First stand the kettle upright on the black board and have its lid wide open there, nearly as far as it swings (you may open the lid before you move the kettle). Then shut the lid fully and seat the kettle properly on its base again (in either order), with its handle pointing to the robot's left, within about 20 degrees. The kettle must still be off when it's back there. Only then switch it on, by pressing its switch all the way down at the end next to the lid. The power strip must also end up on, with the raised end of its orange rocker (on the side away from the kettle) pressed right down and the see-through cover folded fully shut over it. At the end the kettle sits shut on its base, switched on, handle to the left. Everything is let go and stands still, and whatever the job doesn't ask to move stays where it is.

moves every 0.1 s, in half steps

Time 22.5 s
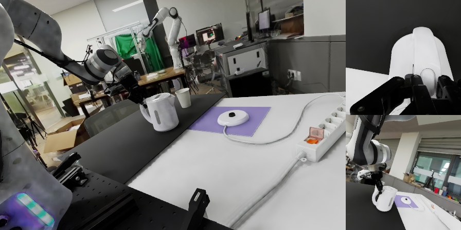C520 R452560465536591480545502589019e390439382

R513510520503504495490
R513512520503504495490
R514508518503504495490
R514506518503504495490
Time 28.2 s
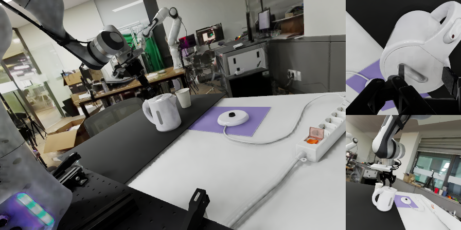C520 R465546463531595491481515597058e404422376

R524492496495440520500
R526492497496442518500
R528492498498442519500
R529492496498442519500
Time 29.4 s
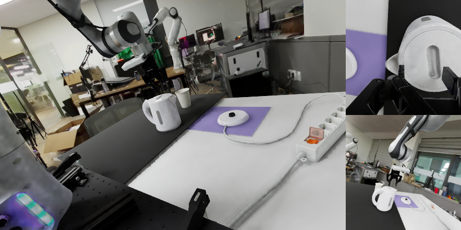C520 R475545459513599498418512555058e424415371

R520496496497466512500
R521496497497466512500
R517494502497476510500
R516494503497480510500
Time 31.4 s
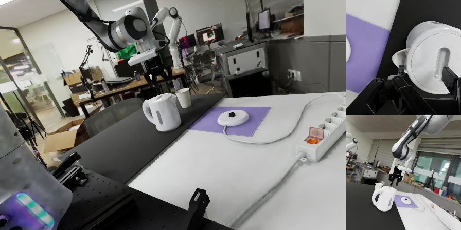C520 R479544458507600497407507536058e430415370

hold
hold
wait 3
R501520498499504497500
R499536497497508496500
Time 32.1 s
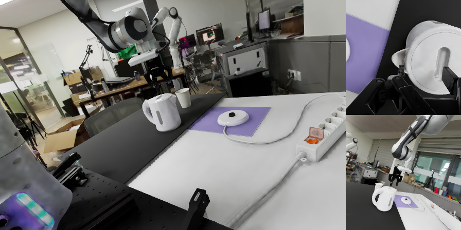C520 R479545458506600497407507536058e430415371

R498538499499510497500
R499538506500508496500
R503536512503506495500
R504528515503506495500
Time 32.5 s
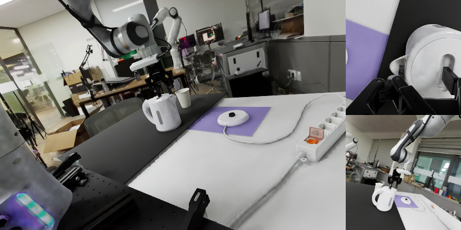C520 R479551457506600494408508537058e430418373

R505524513504506495500
R506520510504506495500
R507518508504504495500
R505516504504504495500
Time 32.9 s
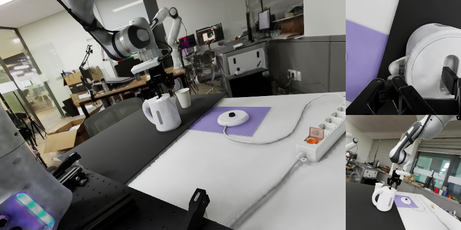C520 R479553457507600494408508538058e430420375

R505518503504504495500
R504518502504504495489
R504518502504504497489
R502518501504504497492
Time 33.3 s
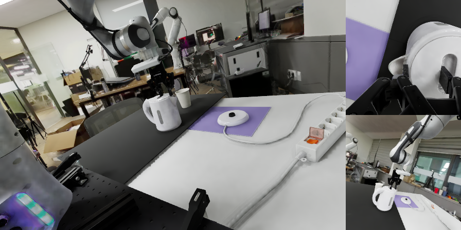C520 R480552458507600495408508538047e430419375

R499524497
R499524497
R500524496
R500524496
R500524496
R500524496
R500524496
R495520496505504503500
R492516494507504508500
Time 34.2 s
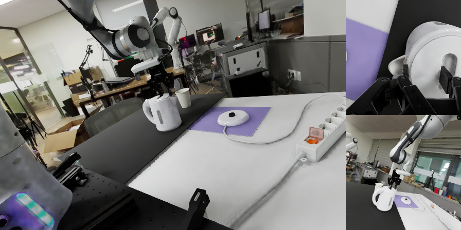C520 R479552458506600495408507539047e430419374

R492514494509504513500
R493514492510502516500
R493514492510500516500
R491514491509500513500
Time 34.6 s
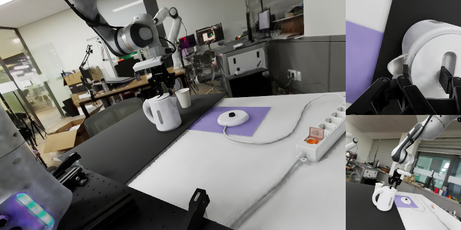C520 R480552458499600499408499540047e433419373

R492516489506500510489
R490516488504498506489
R491518487501498503491
R488518488501498503494
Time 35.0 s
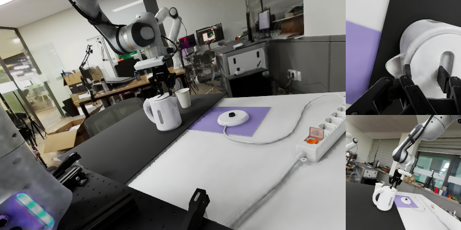C520 R480551459497600501408497540042e435419373

R488518488502500501494
R488518488502500501494
R488518488
R488518488
R488518488
R488518488
R488518488
R488518488
R488518488
R488518488
R488518488
R488518488
R488518488
R488518488
R489510495499500497490
R488502501497502492490
R488498501493504483490
R488494501487508472490
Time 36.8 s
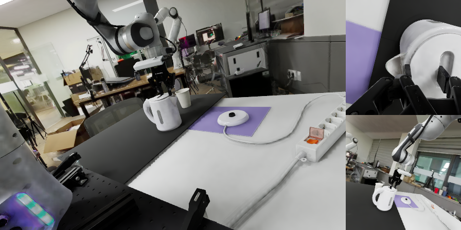C520 R479551459498600500408498540042e434419373

R491486500484510464490
R497478496482512460490
R500476496480512455490
R500474496477510451490
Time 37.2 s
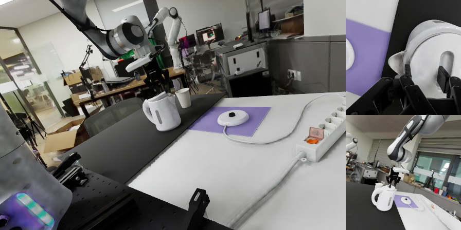C520 R477548459517598491412519543042e424419375

R498472499476508448490
R496472500474506448490
R495472502475504446490
R496472505473504445490
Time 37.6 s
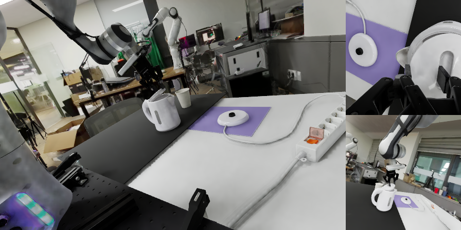C520 R475543459538590479420544540042e413422377

R493472505474502443490
R494474508474502443490
R490476511474500443490
R489476513474500443490
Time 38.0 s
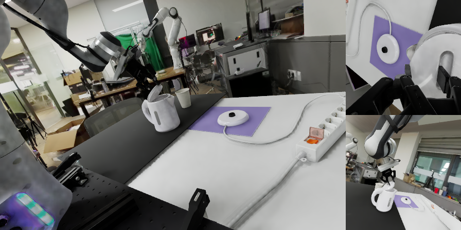C520 R472538460559574467434567533042e404430381

R488478516476500444490
R487480518476498444490
R489484519480496446490
R488486521479494447490
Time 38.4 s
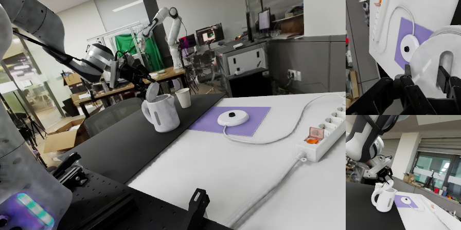C520 R468535461574554460451584523042e396442385

R490488520482492451490
R490492520482492454490
R493494519487492458490
R495496520489492463490
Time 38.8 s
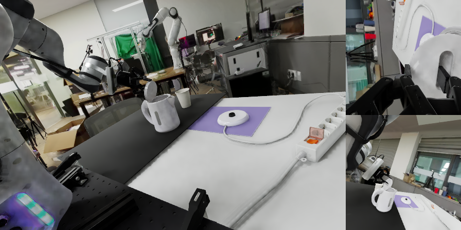C520 R465533463583536458466593514042e392452387

R498498517492492467490
R500500518493492472490
R504500515495492478490
R506500514498492481490
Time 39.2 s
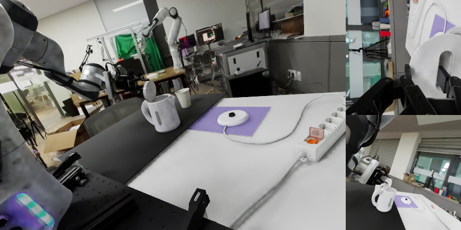C520 R463533463588523458478597508042e389460388

R509498513500494487490
R509496513501494489490
R510496512502496492514
R509498513502496492508
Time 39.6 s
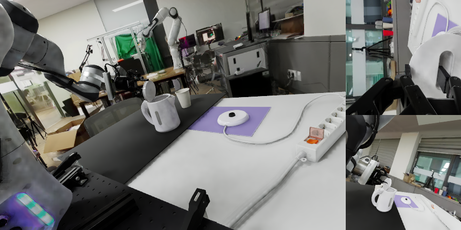C520 R462533464589521459480598507046e389462388

R504496515502496492508
R498492517502496492500
R496488518503496493500
R493486519504496495500
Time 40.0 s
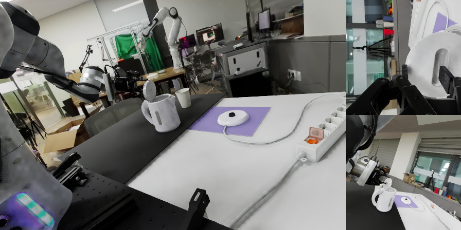C520 R461533465589521460480598507050e389463388

R491484518504496497500
R493486514
R496488509
R499490506
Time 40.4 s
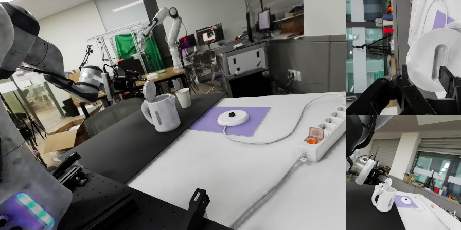C520 R460533466589521461480598508050e389463388

R502490505
R503490504
R503490504
R502492505
R503492504
R503494504
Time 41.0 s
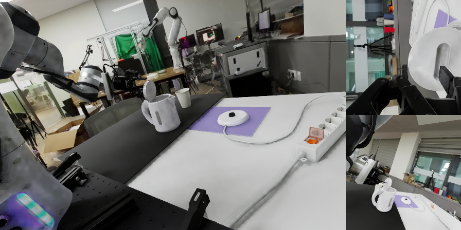C520 R460532467590520461481598508050e389463388

hold
hold
hold
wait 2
R494498486507502503500
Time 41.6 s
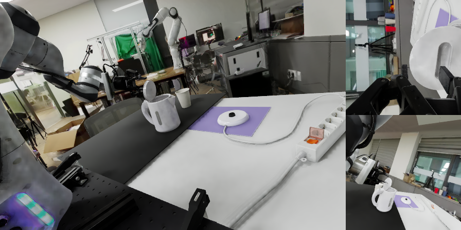C520 R460531467590520461482598508050e389463388

R488492474511504505500
R496478471521506508500
R505464471527506513500
R524468469536508517500
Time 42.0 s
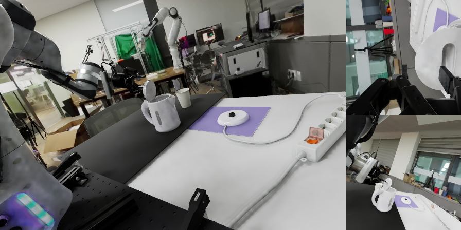C520 R460528466589524461482597517050e388457387

R538478463543510521500
R550500456549514524500
R554518448551516527500
R553536446553520528500
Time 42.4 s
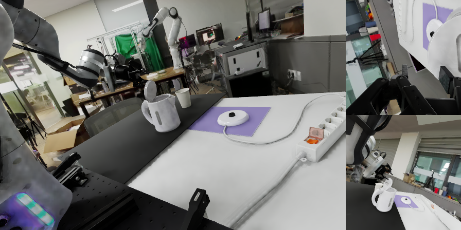C520 R468526464585539464476589540050e391444384

R551546445553522528500
R548554448553524528500
R541558451553526528500
R534560457552528530500
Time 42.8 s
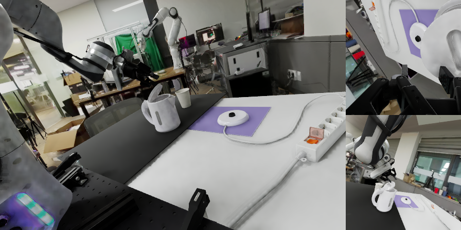C520 R476533459576556467474573563050e395436382

R527558462552528530500
R520556468550530529500
R512552470549532528500
R505546476541530526500
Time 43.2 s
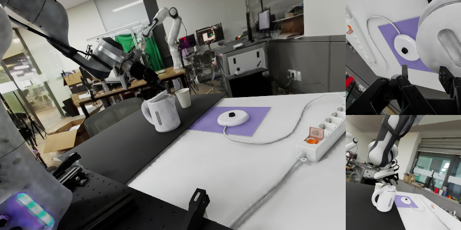C520 R481542457565571471477554581050e400431381

R499540479537526525500
R495536482530522521500
R494532484524518519500
R493526483518512513500
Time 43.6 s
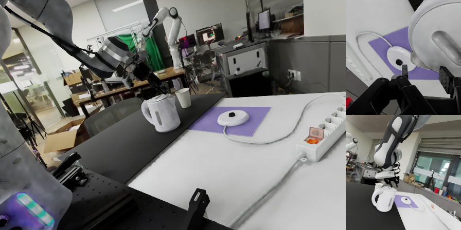C520 R482547456557578474481542589050e403430381

R494522486513508511500
R494518486509506509500
R493522488509504509500
R493520488507504508500
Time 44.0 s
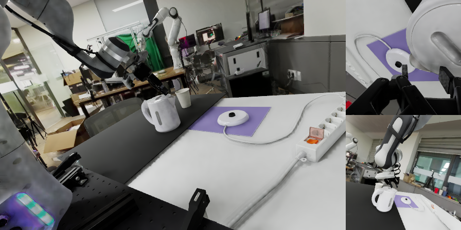C520 R482548456556579475482541590050e404429381

R493518488507504508500
R490506488507508508500
R485492490507514508500
R478470494507522508500
R473446496507530508500
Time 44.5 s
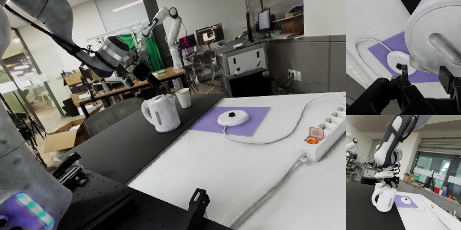C520 R480546456554580474487539591050e404429381

R462436504512538508530
R455438509517542511530
R449454513523546511526
R445472513525546512517
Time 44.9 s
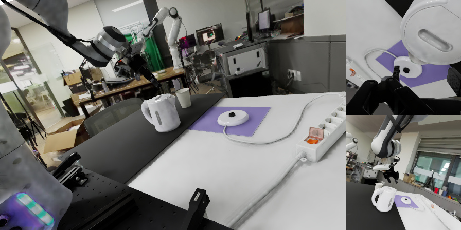C520 R474538459546584471504531595075e405426379

R443488512528546511509
R440496513528546511500
R438500512530546512500
R438500514530544512500
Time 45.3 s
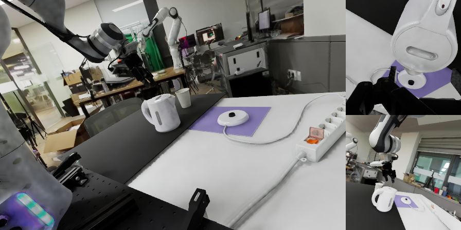C520 R466538462536590474523518596079e404424378

R455498509522532509500
R461498508522528509500
R465500508522526509500
R468502507522526509500
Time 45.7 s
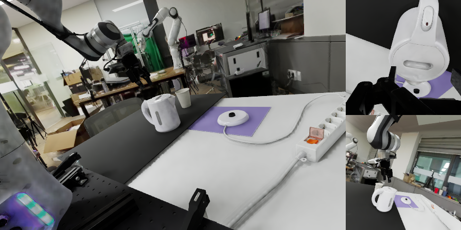C520 R460537464531592478535511593079e404423377

R475502501519520507500
R477502498517518506500
R478502496517518506500
R478502496517518506500
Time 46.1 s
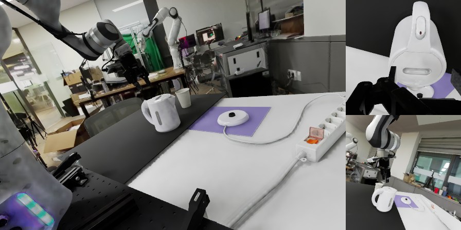C520 R457537466528594481542506590079e403423376

R480502495514516507500
R482500496514514507500
R482500496514514507500
R487500494513512506500
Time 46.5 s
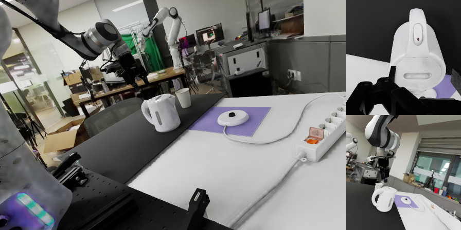C520 R455537467526595483547503588079e403422376

R491502491511510505500
R494502490511508505500
R495502491509506504500
R496500489509506504500
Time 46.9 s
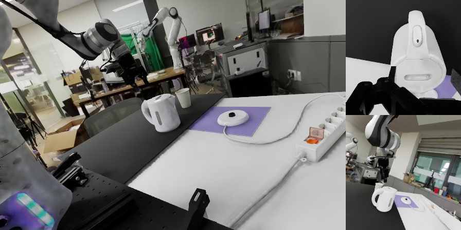C520 R454538467526595484548502587079e402422375

R495500491509504504500
R497500488505504503500
R501498489
R502498492
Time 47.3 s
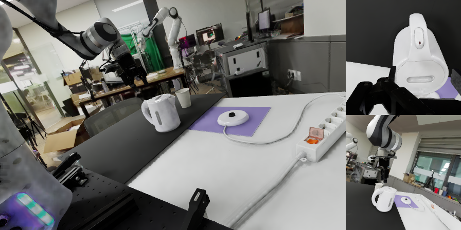C520 R453538466524596486550500587079e402420374

R504498497
hold
R503502504
R503502504
R503502504
R503502504
R503502504
R503502504
R503502504
R503502504
R503502504
R503502504
R503502504
R503502504
R503502504
R502502505
